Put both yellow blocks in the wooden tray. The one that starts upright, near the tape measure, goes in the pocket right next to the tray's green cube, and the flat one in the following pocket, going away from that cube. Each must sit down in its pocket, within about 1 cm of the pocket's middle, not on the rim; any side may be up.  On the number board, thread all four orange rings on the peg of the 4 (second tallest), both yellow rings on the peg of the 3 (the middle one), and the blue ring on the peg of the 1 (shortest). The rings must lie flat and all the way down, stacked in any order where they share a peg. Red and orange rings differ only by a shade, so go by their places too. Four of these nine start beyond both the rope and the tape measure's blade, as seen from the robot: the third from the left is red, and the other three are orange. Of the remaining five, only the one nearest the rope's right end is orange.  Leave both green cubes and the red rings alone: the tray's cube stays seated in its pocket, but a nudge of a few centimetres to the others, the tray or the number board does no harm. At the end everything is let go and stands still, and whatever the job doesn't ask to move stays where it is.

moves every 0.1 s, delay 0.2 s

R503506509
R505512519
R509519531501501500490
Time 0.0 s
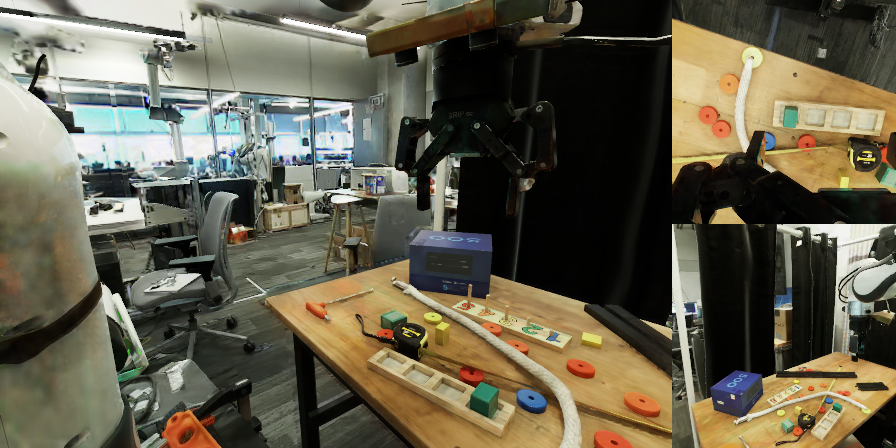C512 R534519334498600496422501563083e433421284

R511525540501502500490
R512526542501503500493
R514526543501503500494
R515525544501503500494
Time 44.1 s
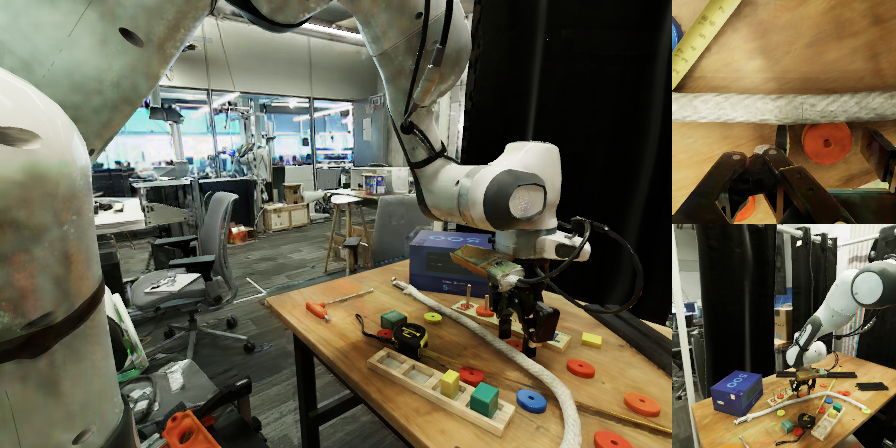C512 R579587381500600499481501598053e496449339

R502500503
hold
hold
hold
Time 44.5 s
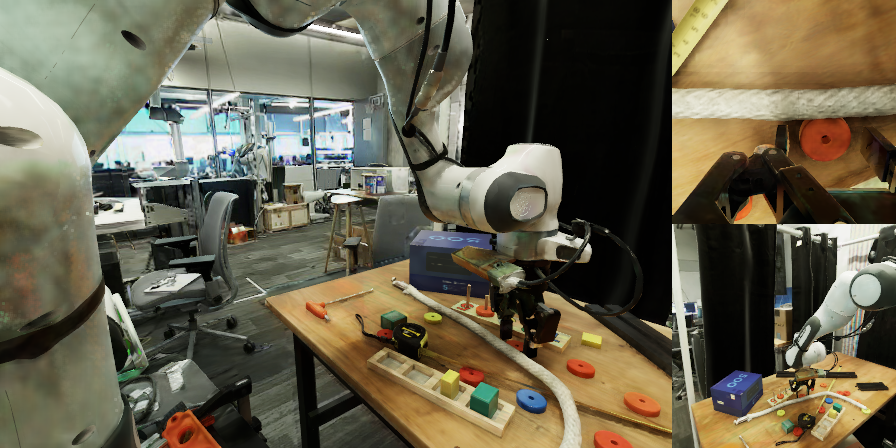C512 R580587382500600500482500598053e496450340

hold
hold
hold
hold
hold
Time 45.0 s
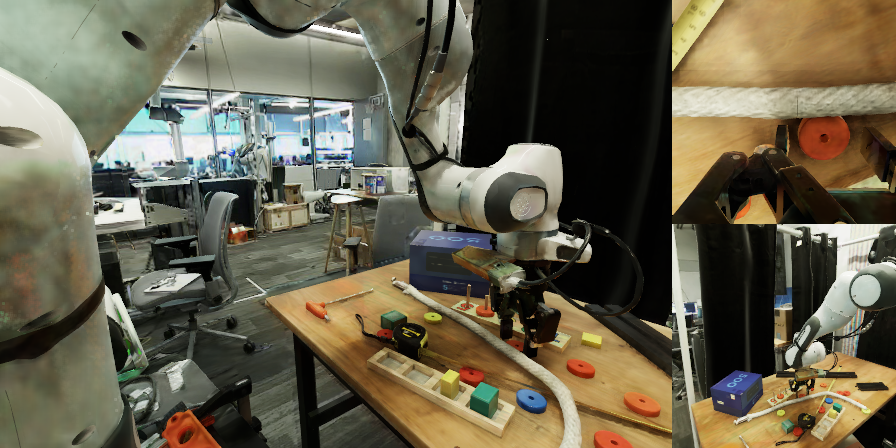C512 R580587382500600500482500598053e496450340

hold
hold
R499499499499500500460
R499499499499500500460
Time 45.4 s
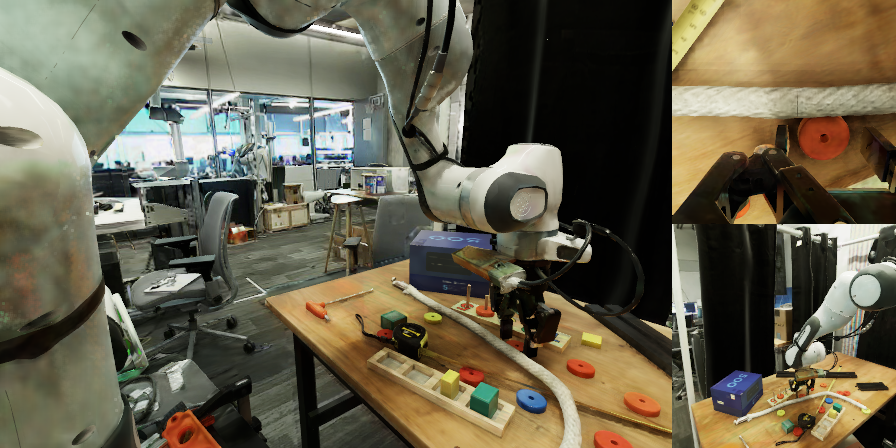C512 R580587382500600500481500598053e496450340

R499499499499500500460
R499499499499500500460
R499499499499500500465
R499499499499500500465
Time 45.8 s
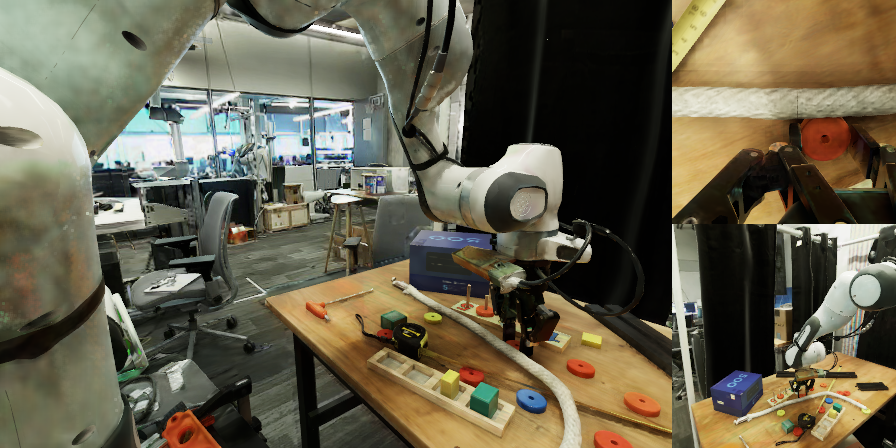C512 R580587382500600500481500598036e496450340

R499499499500500500465
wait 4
R503498500
R507496500
R507485500
R506475500
R504462503500505500490
R502453505500511500490
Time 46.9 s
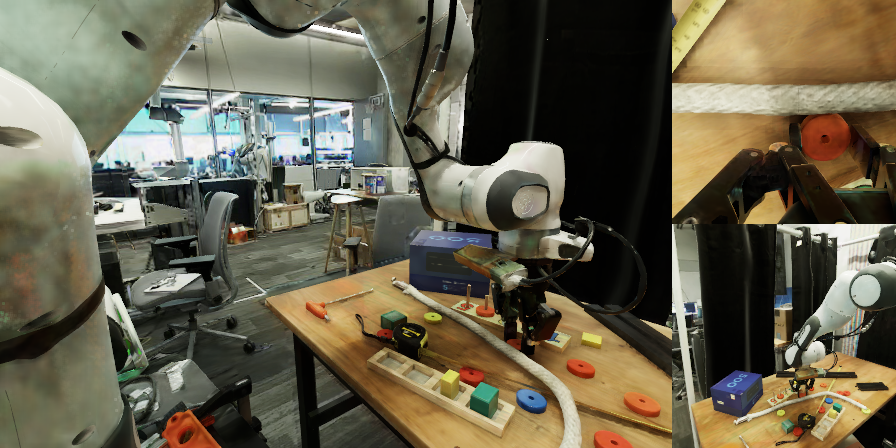C512 R581585382500600500482500598036e495449339

R499452514499518500490
R497455522499523499490
R496467532499525499490
R496478539499526499490
